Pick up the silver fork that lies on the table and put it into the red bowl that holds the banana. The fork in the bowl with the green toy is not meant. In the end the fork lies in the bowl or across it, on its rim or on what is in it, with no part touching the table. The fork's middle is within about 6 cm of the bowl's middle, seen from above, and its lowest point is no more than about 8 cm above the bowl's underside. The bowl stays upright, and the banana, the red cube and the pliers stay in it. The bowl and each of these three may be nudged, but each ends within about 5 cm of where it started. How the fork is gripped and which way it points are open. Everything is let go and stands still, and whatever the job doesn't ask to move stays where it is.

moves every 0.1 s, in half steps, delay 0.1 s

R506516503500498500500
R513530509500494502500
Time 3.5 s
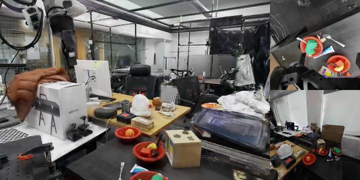C511 R446512389518597486457520588088e347430317

R524556515500488502500
R534576520500482504500
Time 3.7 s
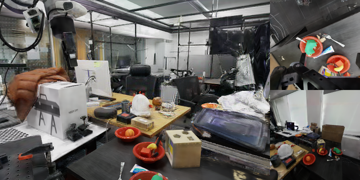C511 R447514390518597487456520588088e347429318

R538584520499478506500
R542588519499474506500
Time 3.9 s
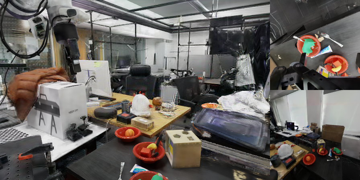C511 R449519392518598488452519586088e350427320

R546590519499472508500
R548590519499470508500
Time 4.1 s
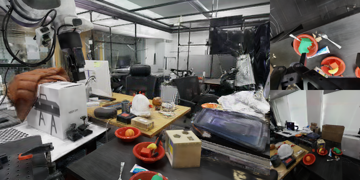C511 R451525393517598489447518583088e355423323

R540570514499476506500
R540572514499474506500
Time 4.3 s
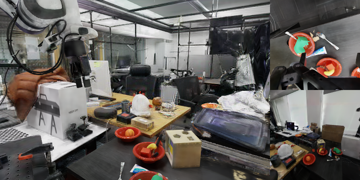C511 R454532395516598491441517579088e361420326

R544574515499470506500
R548582517499466506500
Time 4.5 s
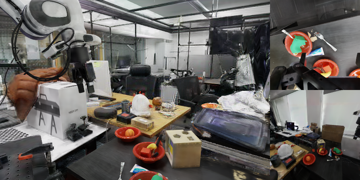C511 R456537396515599492437516576088e367418330

R542568511499474506500
R542572511497472506500
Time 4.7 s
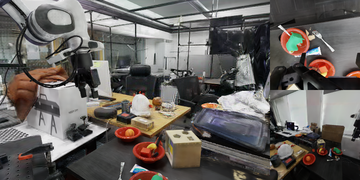C511 R458542398515599493431515571088e373416334

R546574517499468506500
R553580520499464506500
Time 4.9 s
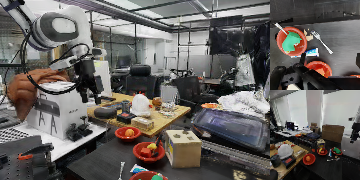C511 R459548398513599494426514566088e379415337

R557588522499464508500
R559592524499462510500
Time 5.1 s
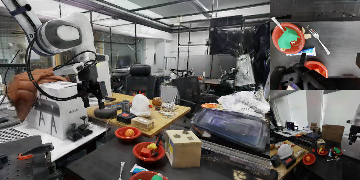C511 R461553400513599495421513559088e386415341

R559594526499462510500
R559596526499462508500
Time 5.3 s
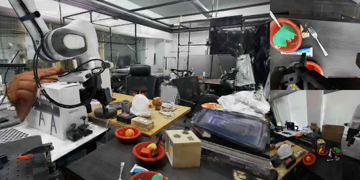C511 R464559401510599497415511552088e394415346

R559598526499462508500
R559600526499462508500
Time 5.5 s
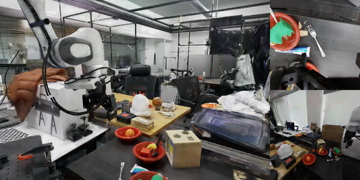C511 R467566403508600497411509544088e403417351

R550576518501470506500
R550576518500472504500
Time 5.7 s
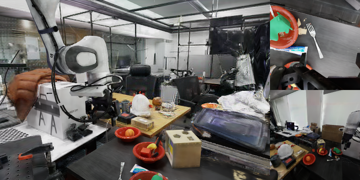C511 R469573404506600498407507537088e410420356

R551578520500470504500
R551586522500468504500
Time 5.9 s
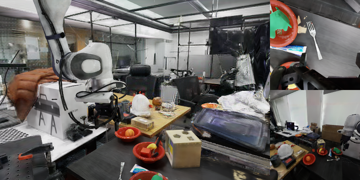C511 R471578405505600498405505531088e417423359

R546572519500474504500
R547580521502476504500
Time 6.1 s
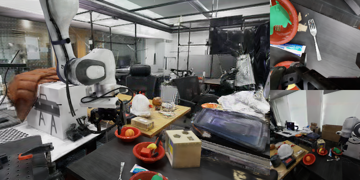C511 R473583406504600498403504524088e422426362

R547584523502476504500
R547588525502474504500
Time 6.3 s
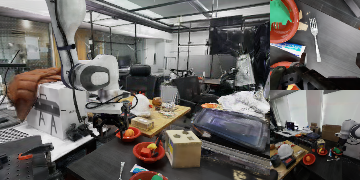C511 R475587407503600498402503520088e426429364

R541576522502478504500
R538570520502484502500
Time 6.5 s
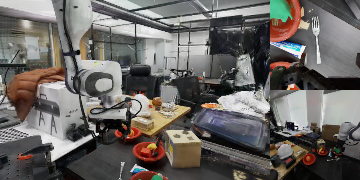C511 R478594408501600499401501513088e433434367

R534562518502488500500
R532554519502490500500
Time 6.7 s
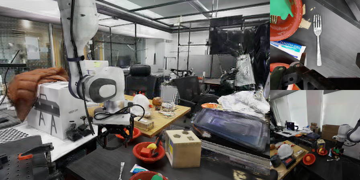C511 R479599409500600499401500510088e437438369

R530546515502490500500
R529538511502492498500
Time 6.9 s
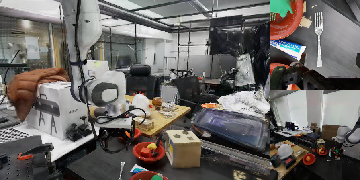C511 R480603410499600499400500509088e440441370

R529532507502492498500
R527526505502494498500
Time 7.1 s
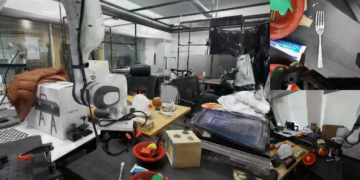C511 R481606411499600499400499508088e442444371

R525524505502494498500
R523522505502494498500
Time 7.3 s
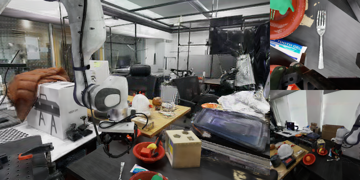C511 R481608411499600499400499507088e443445372

R523522505502494498500
R523518504502494498500
